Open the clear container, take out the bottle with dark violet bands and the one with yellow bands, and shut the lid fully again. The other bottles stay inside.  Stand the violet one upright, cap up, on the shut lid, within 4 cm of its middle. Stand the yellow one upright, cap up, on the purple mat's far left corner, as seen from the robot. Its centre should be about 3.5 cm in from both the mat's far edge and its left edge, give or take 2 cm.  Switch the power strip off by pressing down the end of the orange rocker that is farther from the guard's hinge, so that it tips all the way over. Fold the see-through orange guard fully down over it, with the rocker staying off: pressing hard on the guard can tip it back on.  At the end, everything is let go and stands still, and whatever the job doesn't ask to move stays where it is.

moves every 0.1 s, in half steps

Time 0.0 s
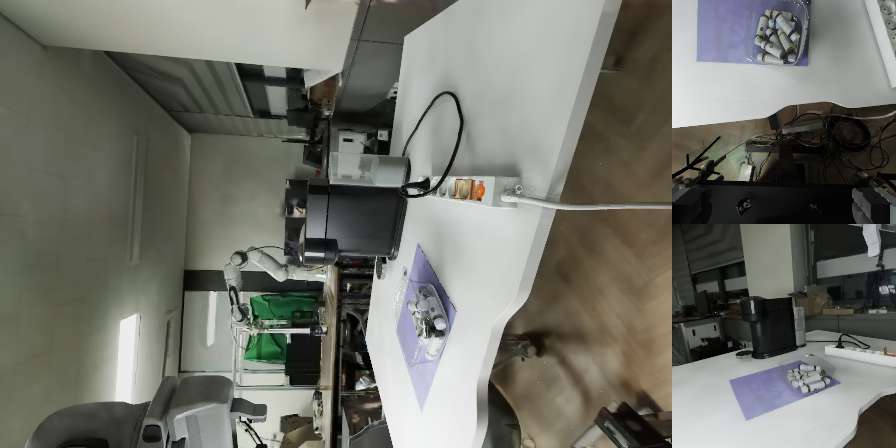C507 R355492220501600499572500569078e432406136

R488518522497500505500
R477536542491502510500
R466554561488502514500
R469554556485500511500
R461562562483500510494
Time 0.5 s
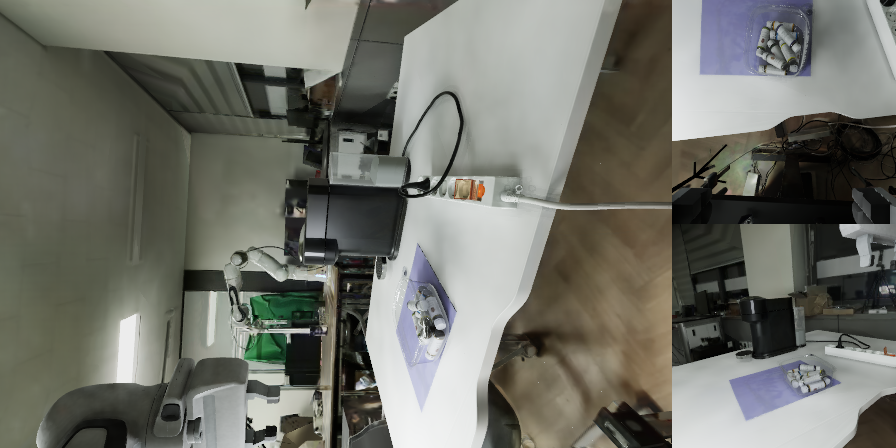C507 R352497226494600497573506568076e428404142

R456562567482500512494
R449566571482500514500
R456556559485500511500
R455558561485500511500
R453560564484500513500
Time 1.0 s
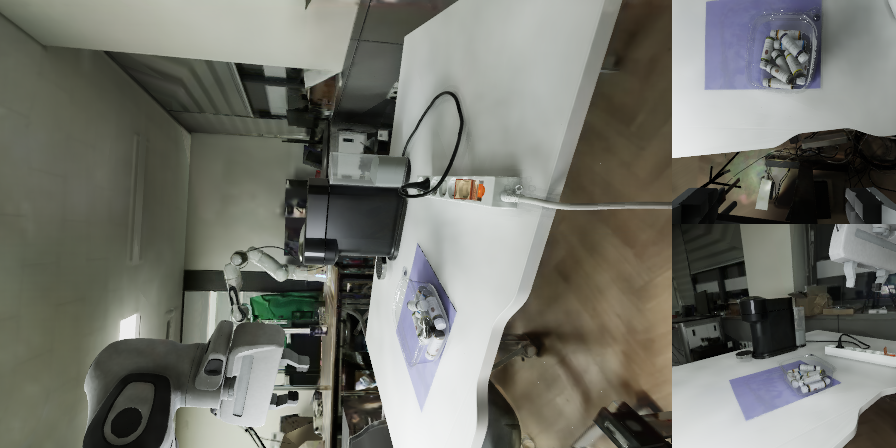C507 R347506237486598489573517566071e416401157

R449564571484500514500
R459556562489500512500
R458560566489500510494
R456564567489500512494
R451566572486500513500
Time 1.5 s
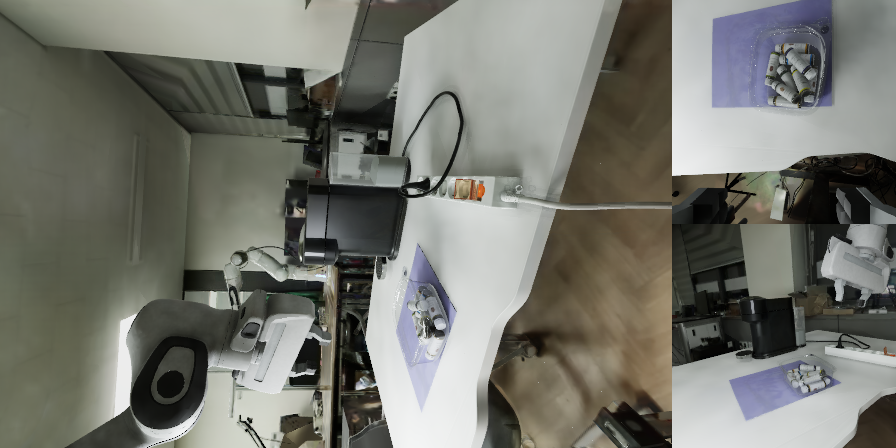C507 R340514247477596483571529564062e404401170

R459558562489500510505
R458562566489500510500
R458564568487500511500
R454568573486500515500
R466558561487498511500
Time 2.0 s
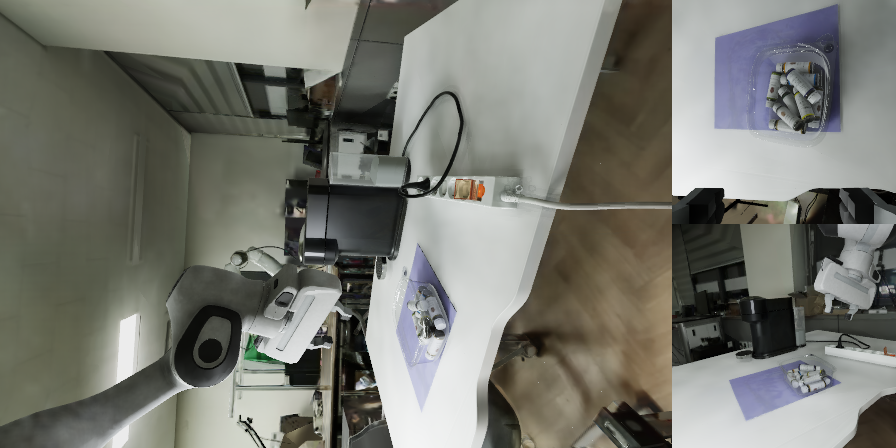C507 R334522257470593478570537561064e393405182

R467560566487498511495
R462562569484498513495
R456564573483500516500
R462556560486498515500
R461562562486498515500
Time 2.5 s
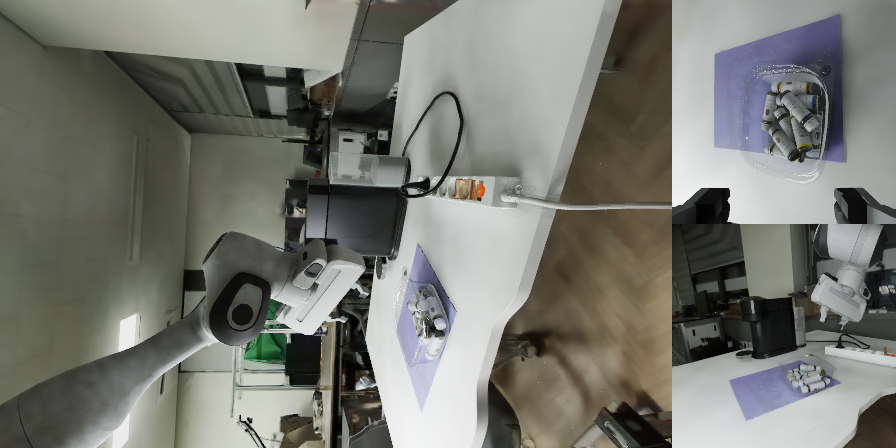C507 R328532269462588472567547558058e383414195

R459564564483500516500
R453566571483500518500
R460556560486500515500
R459560564488498515495
R456562565485500517495
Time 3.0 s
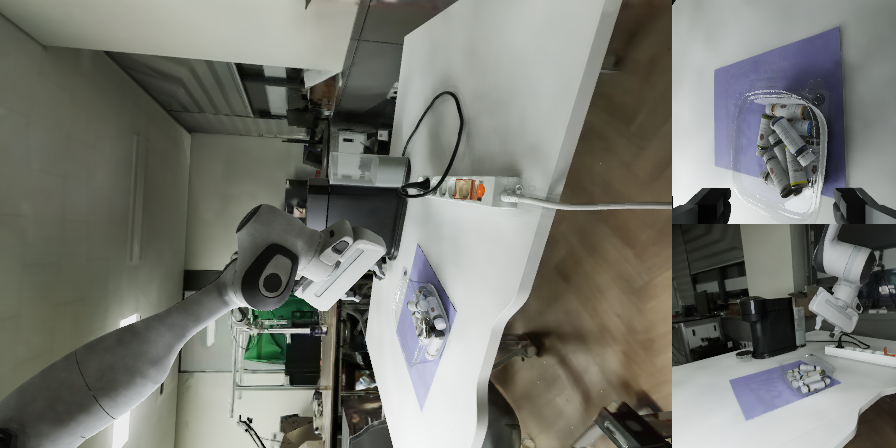C507 R323541279455583466563556553053e378425207

R453562569485500519500
R460556560487500517500
R465554557488498515500
R467548549490498514500
R468542543490498514500
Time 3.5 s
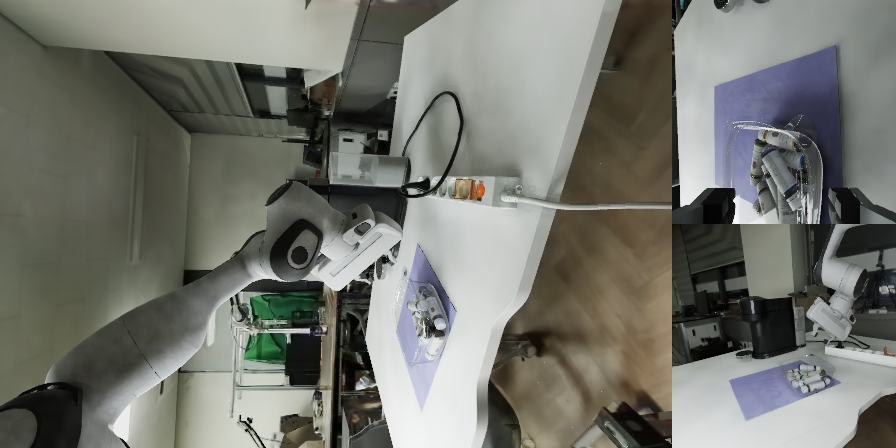C507 R318549289449577462560563549052e376437217

R472536538490500514500
R475532533491500512500
R478526528493500511500
R479524524493500511500
R480520520494500509500
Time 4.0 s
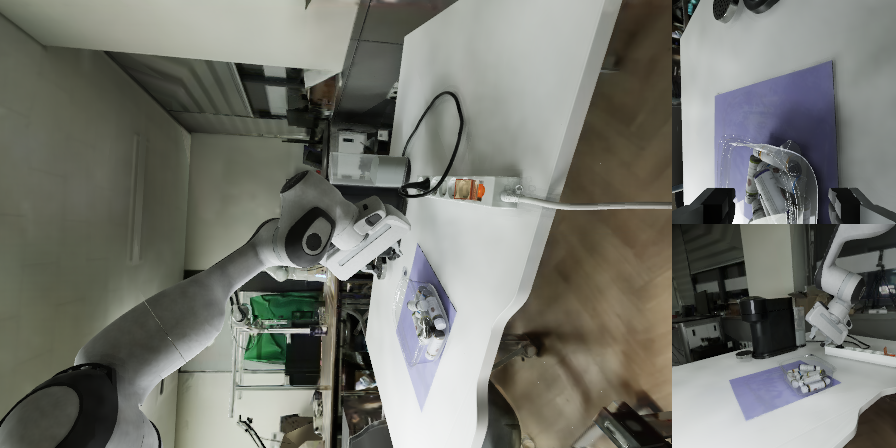C507 R315553294446574460557567548052e375444222

R483520518494500509500
R483520518494500509500
R486518515494500509500
R489516512494500507500
R490514506495500505500
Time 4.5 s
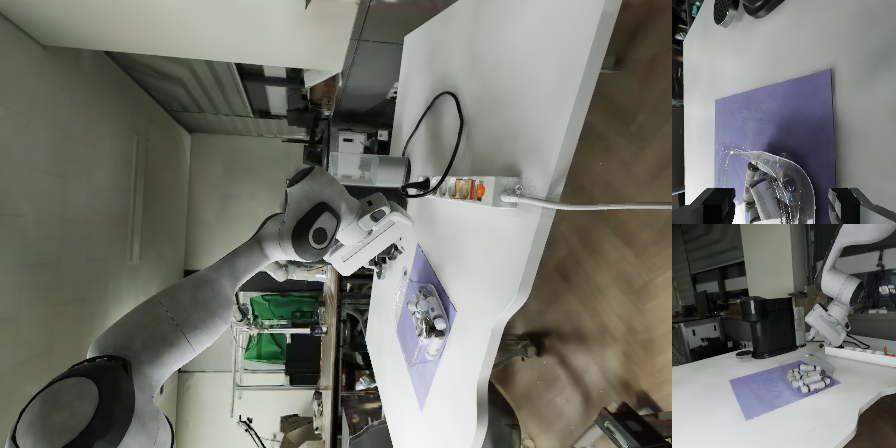C507 R314554296445573459556568547052e375448224

R491510504495500505500
R491508502495500505500
R491508502495502505500
R493508502495502503500
R497508503
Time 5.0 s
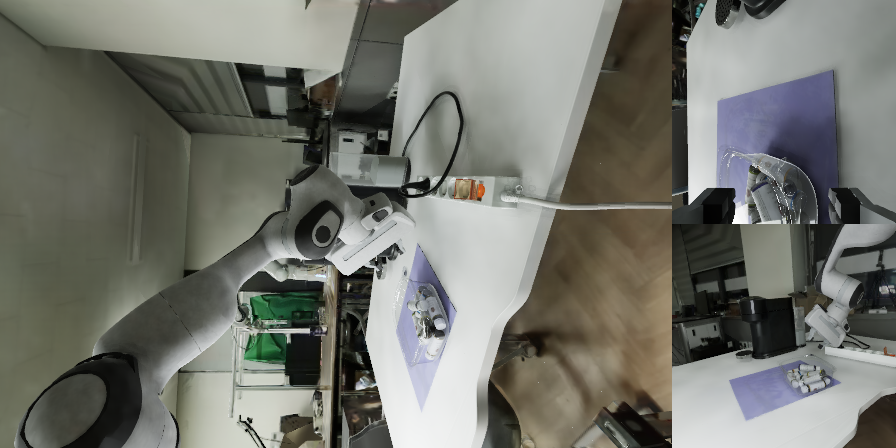C507 R313555296444571458555570546052e375449225

R498504501
hold
hold
R500496498
hold
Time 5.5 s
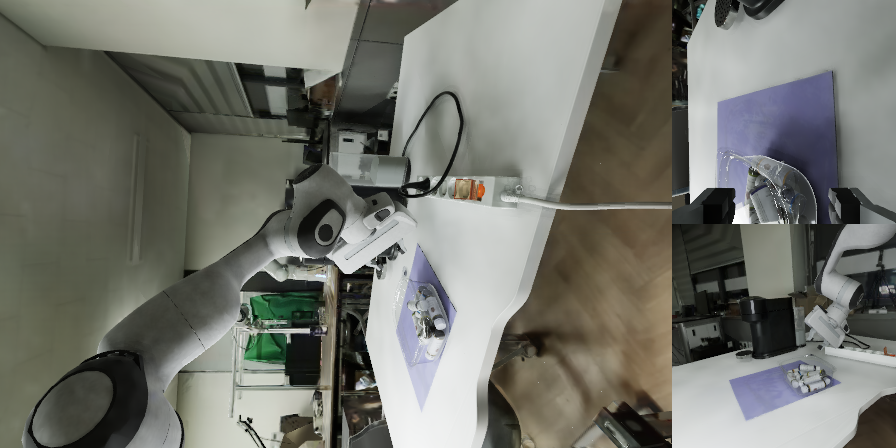C507 R312556296443571458554571545052e375451226

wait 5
R485520488
R468544479
R465550476
R456558472
R450558471
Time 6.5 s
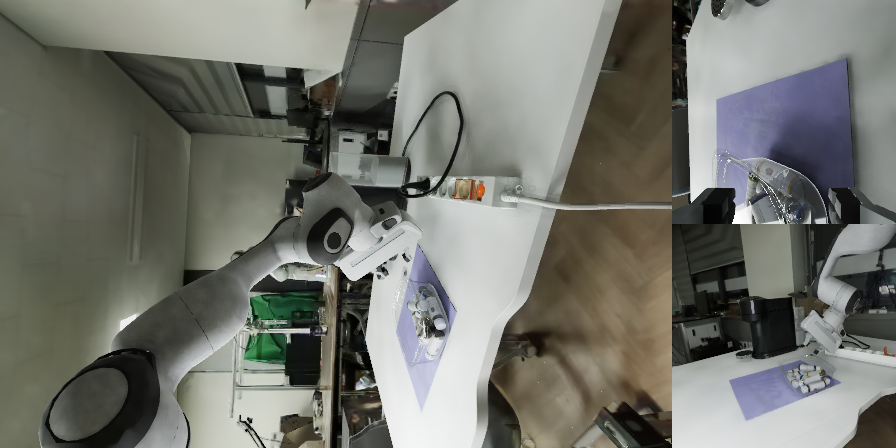C507 R308561292443569456554572544052e373453226

R449546472
R453534475
R467514485
R481498493
R494484500
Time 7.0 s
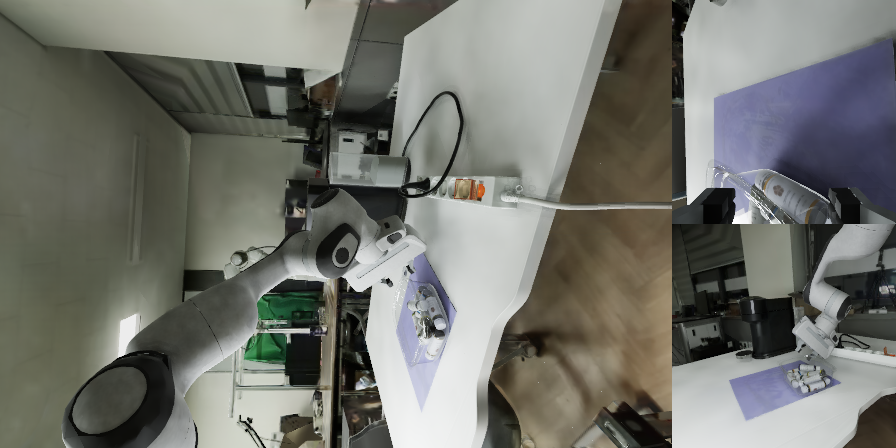C507 R301564288443570456554572544052e370455224

R499472504
R501458502507502496500
R502450499510502492500
R501438488515502483500
R502430478521500474500
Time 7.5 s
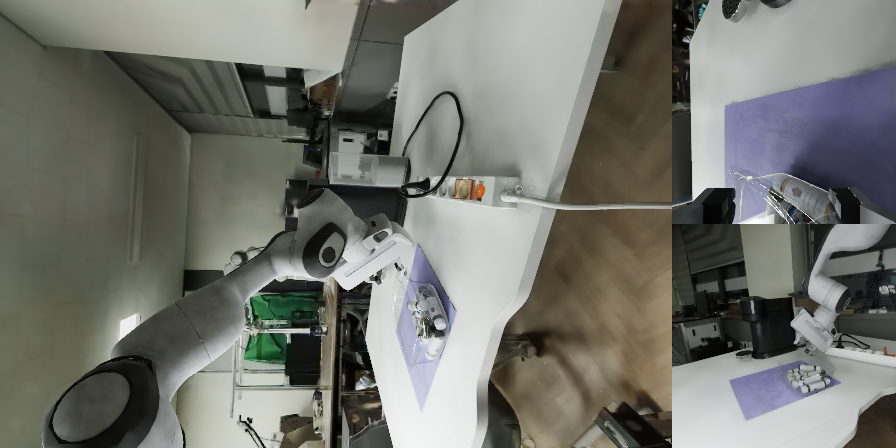C507 R299556289443571459555570545052e370450222

R493416463528500464500
R485404453534500457500
R472398441537500454500
R465396435537500454500
R454408428536500456500
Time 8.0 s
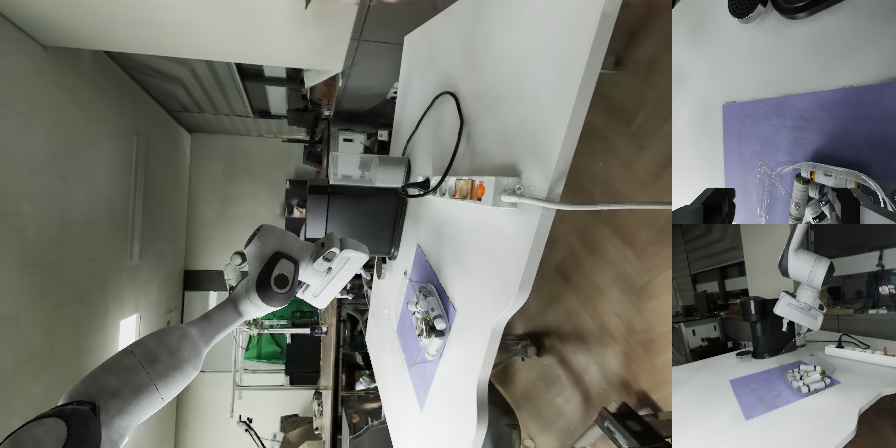C507 R291539282463589473570546555052e365435208

R449422427538500456500
R448446431535500459500
R448464437534500463500
R461480453528498470500
R461496459528498472500
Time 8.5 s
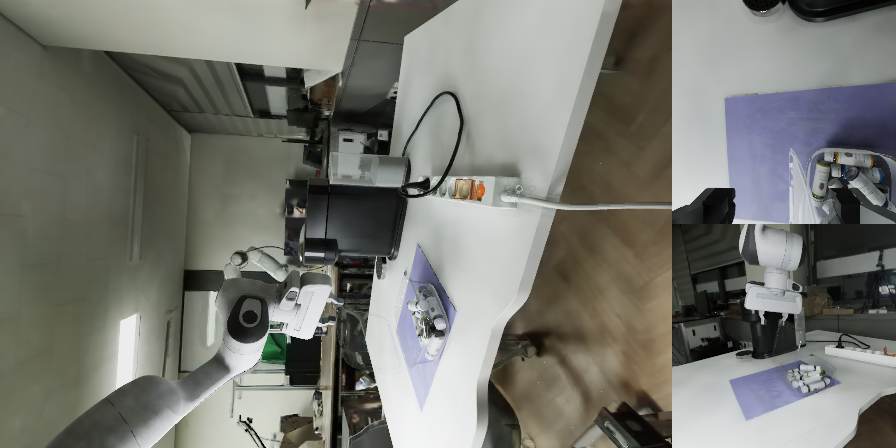C507 R279528268485598489577519560052e359429193

R456506462528498472500
R455508468527500476500
R442520467527498476500
R434532467527498474500
R429540469528498472500
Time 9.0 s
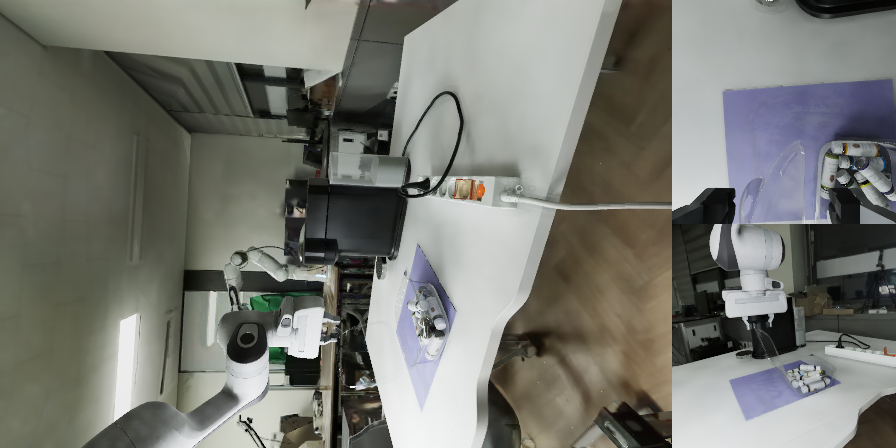C507 R270530258499600501579500561052e352431186

R429554469528498470500
R431560472528498470500
R434564477528496470500
R439570482528496470500
R441576487528496470500
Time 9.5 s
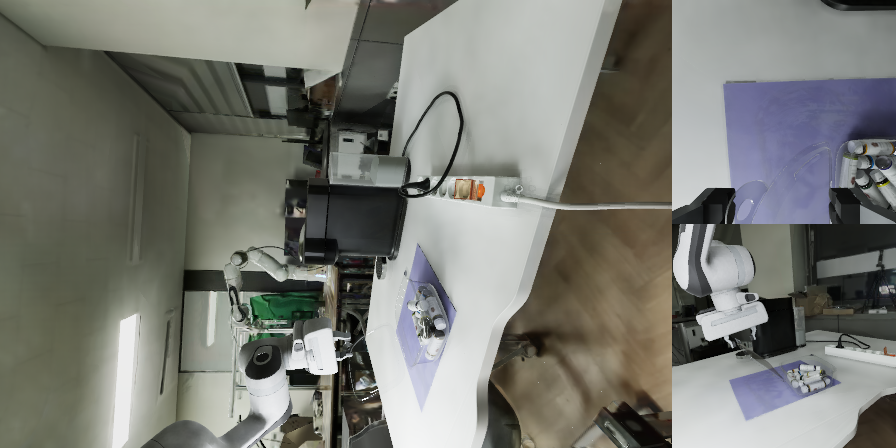C507 R259541250516598513578480559052e342443180

R447576490528496472500
R453574496525496475500
R460568502524496479500
R467558508521496483500
R472540511518496486500
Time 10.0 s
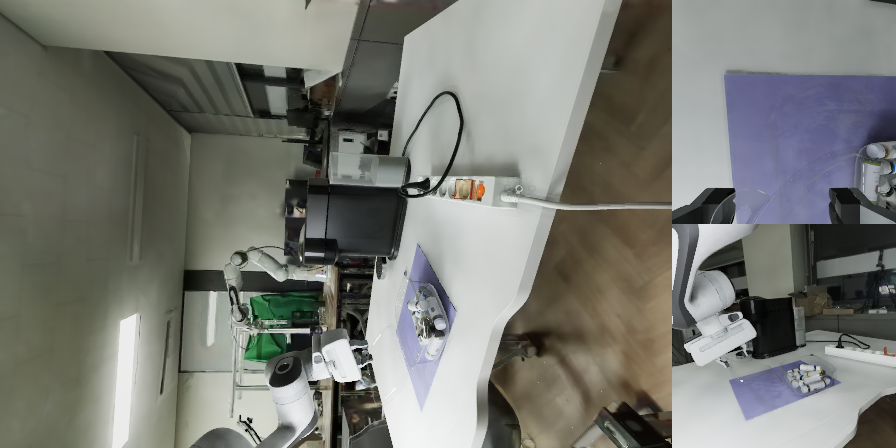C507 R253555246528594521575465556052e334459179

R474524522515496489500
R474510530512496493500
R473504532512494495500
R475502533509496496500
R477504531509496498500
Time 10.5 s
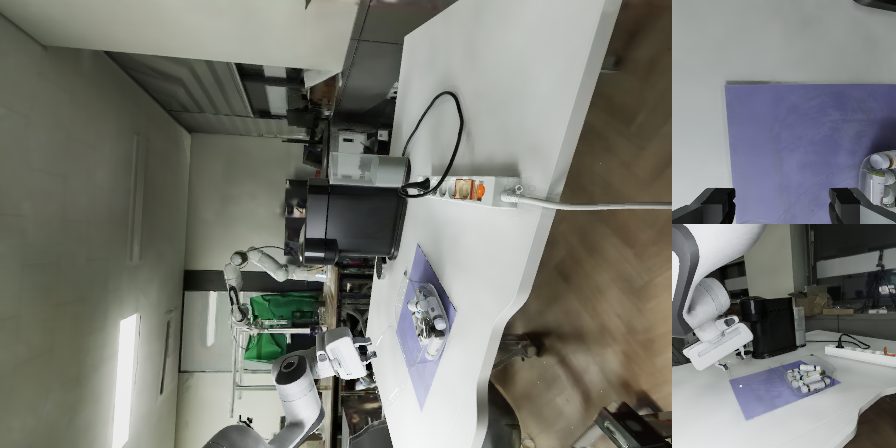C507 R250557248530592523574462555052e333468181

R478506529509496498500
R478508528507494498500
R479508524507494498500
R483506518507494498500
R486504513507494498500
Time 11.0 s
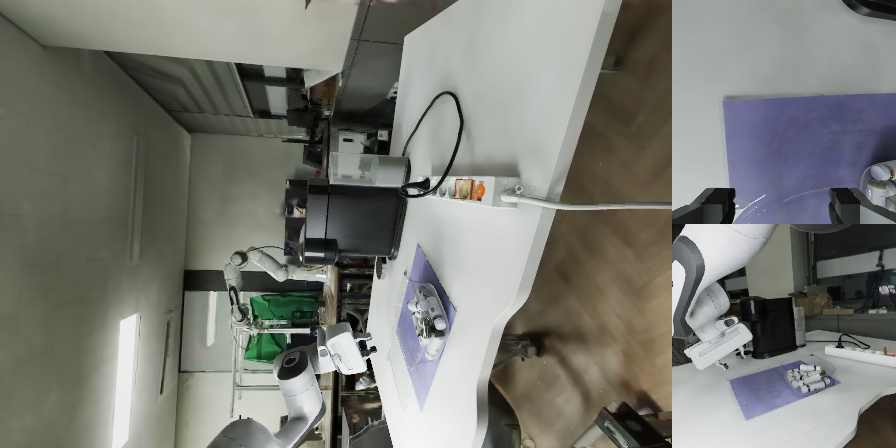C507 R248558251530592524574461555052e333474184

R489502510505494497500
R492500508505496497500
R494500509505496497500
R496500509504496499500
R496502507
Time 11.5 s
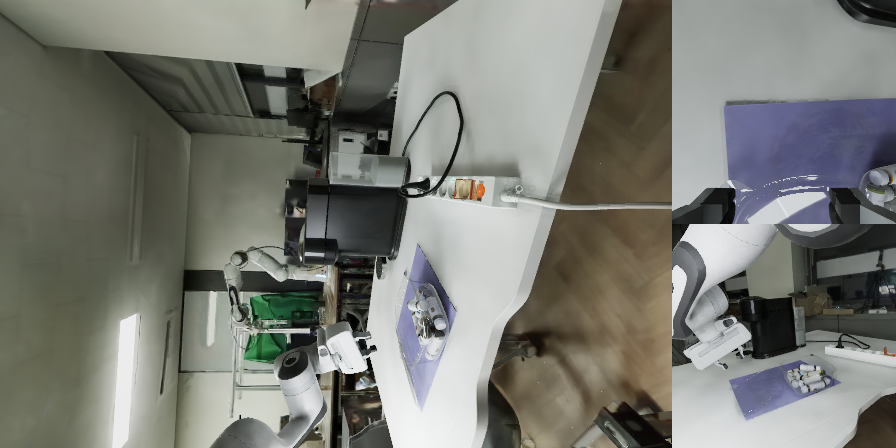C507 R247558252531592526573460555052e333476185

R499502504
hold
hold
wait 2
R525492508495490503496
R527492509495488503500
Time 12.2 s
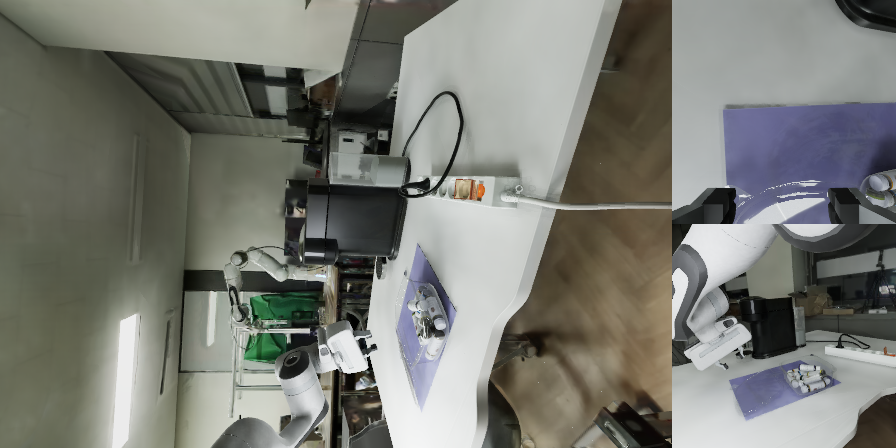C507 R247558254530591528572460557048e333476185

R556484514489480503500
R566478509487480503500
R585470505483476504500
R599466501480472505500
R595468493480474505500
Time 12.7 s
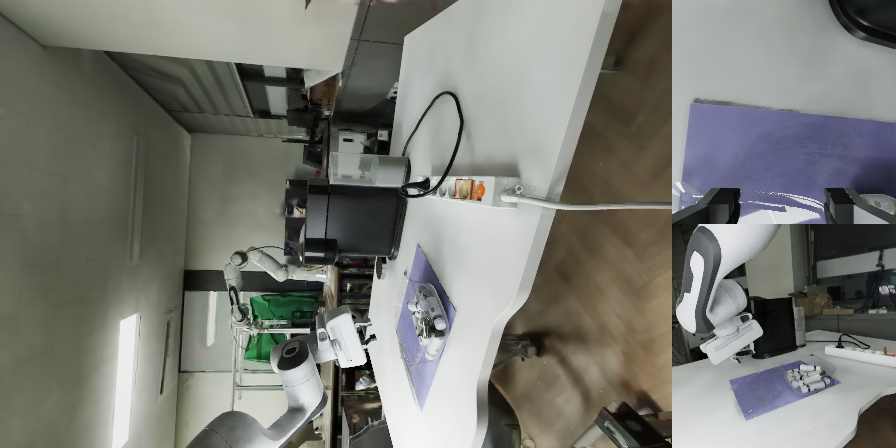C507 R254556260524593527564464567046e335464184

R601470491478472507500
R605472492477470509500
R596478489480472507500
R601482493479472509496
R605484494479470509500
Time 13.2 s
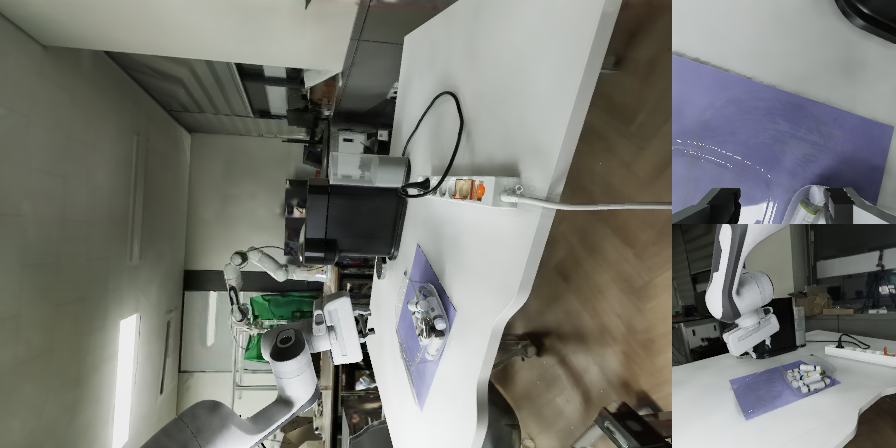C507 R270553265516597520551475582043e343447188

R591486490483472510500
R597490492481472510500
R599492492481470510500
R588494487483472510500
R591498490481472510500
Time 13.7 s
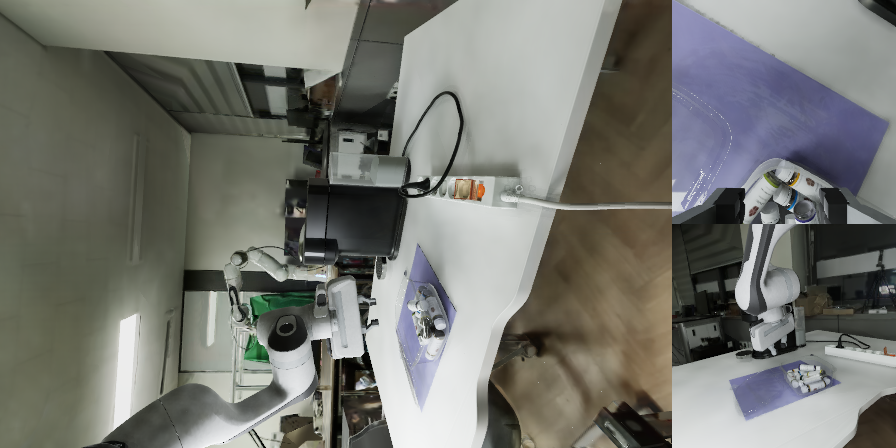C507 R285552270510599513535484592041e351438194

R587500489481474512500
R584500486482476512500
R560498482487484511500
R553496479487486509500
R544496474487488509500
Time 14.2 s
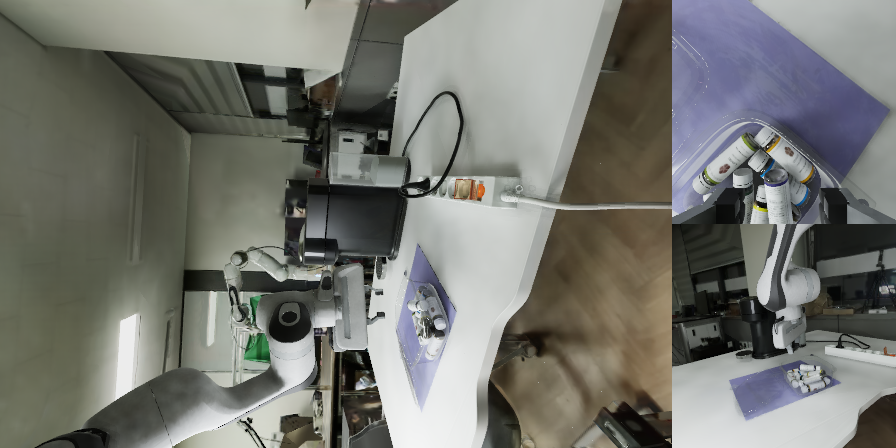C507 R297554273506600507522492597041e358434199

R539498475489488510500
R539498477490490508500
R535496478492492508500
R531496477492492508500
R529496474492494508500
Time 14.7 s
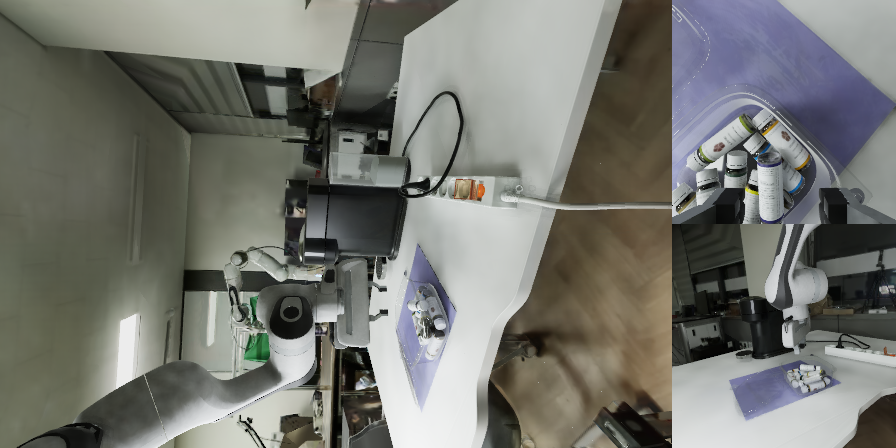C507 R302554275504600503515496599041e361432202

R529496474492494508500
R529496476494494509500
R523494475494496507500
R517492473496498507500
R512492470496500507500
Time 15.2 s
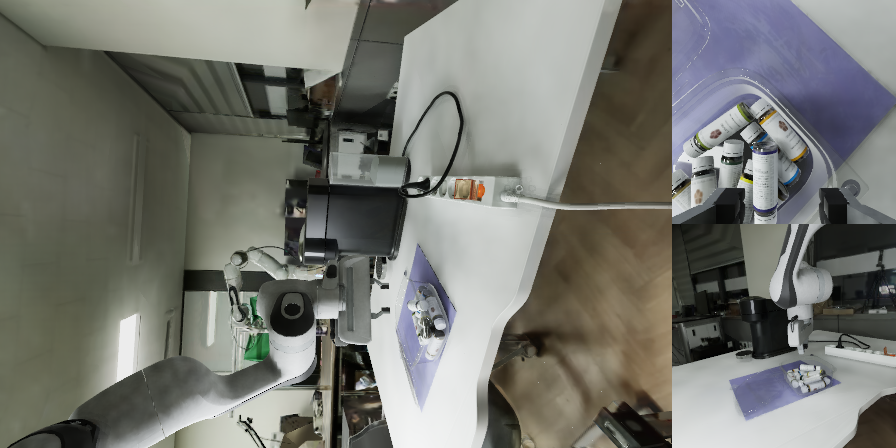C507 R305555276503600502512498599041e363432203

R510492470497500505500
R510494470497502505500
R512494470497502505500
R513496472
R512498476
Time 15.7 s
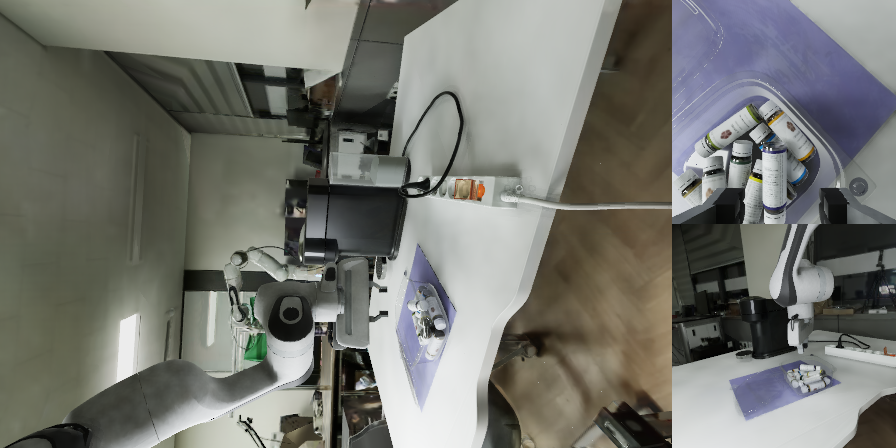C507 R305554274500600501512499599041e364430202

R510502484
R504504493
R500504500
R497504503
R497504503
R497504505
R497504505
R497504505
R497504505
R497504505
R497504505
R497504505
R497534503
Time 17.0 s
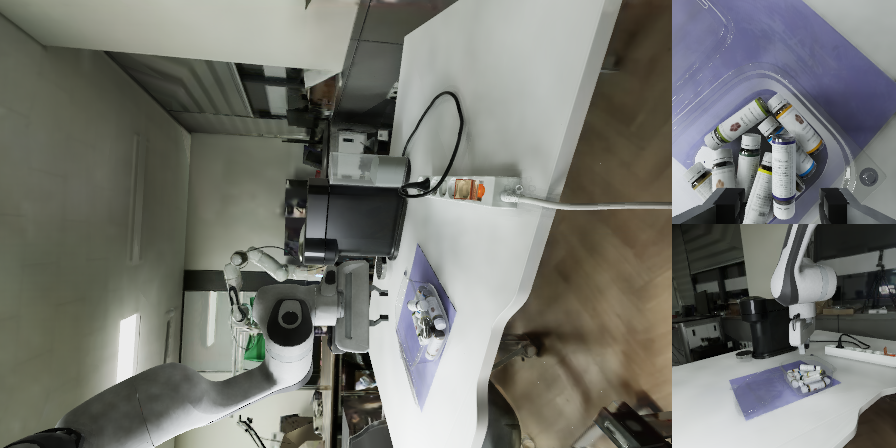C507 R306553271500600500513500599041e365429201

R497564503
R497578503
R495588503
R493588502
R493568504
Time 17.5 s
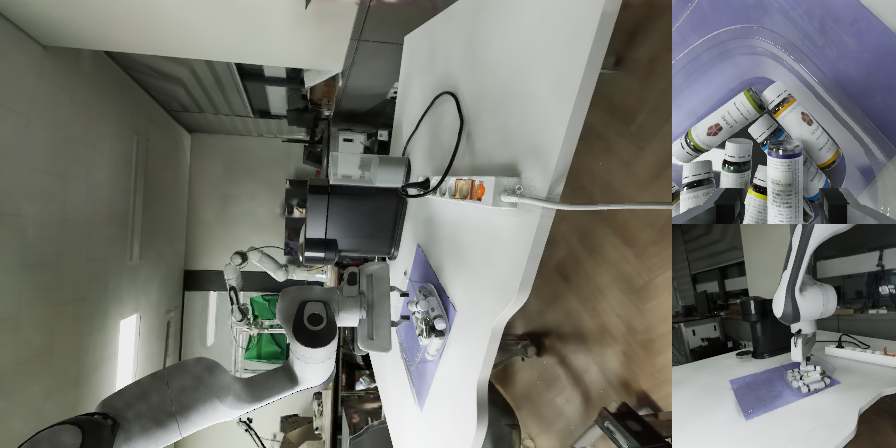C507 R307565271501600500513499599041e361435204

R492550506
R492526506
R492508506
R495500505500500502495
R495496503498500501495
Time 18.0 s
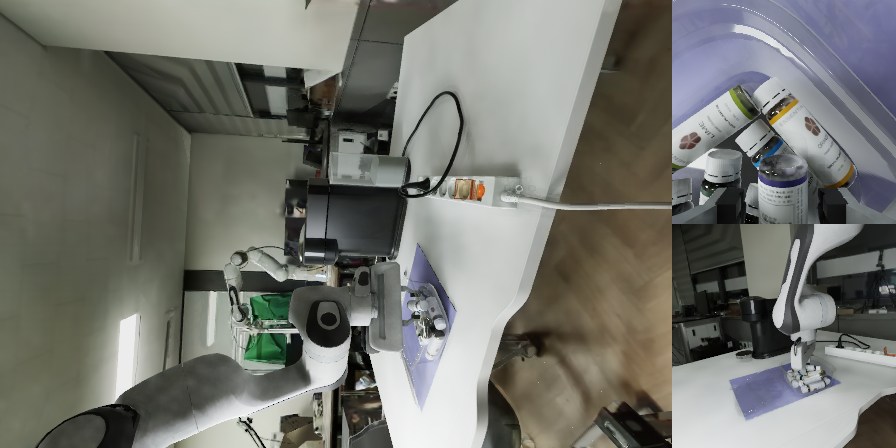C507 R306572271501600501512499599036e359440206

R498498501498500501490
R500500500498500501490
R502500499498500500490
R502500499498500500490
R502500499498500500495
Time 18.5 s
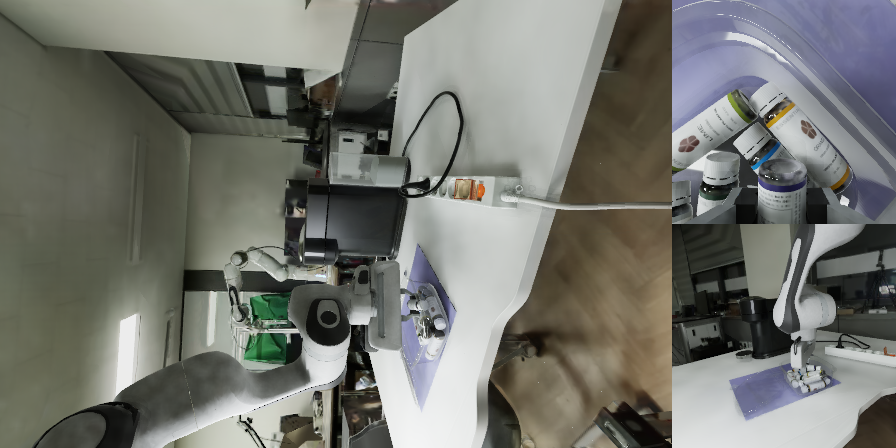C507 R306572272500600500513500599023e359440207

R501500496498500500495
R501472496500500500495
R500442498500500498505
R503414497
R503390497
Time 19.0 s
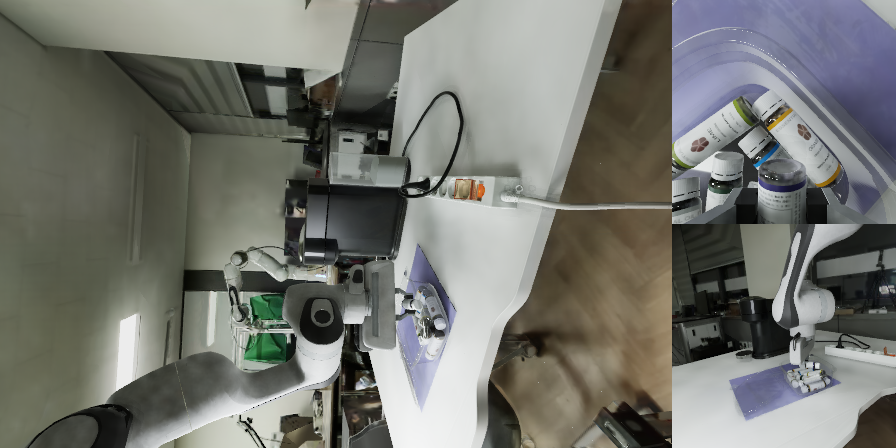C507 R305567272499600500512500599023e360438206

R508410494
R515438491
R519470488
R522490487
R521496489
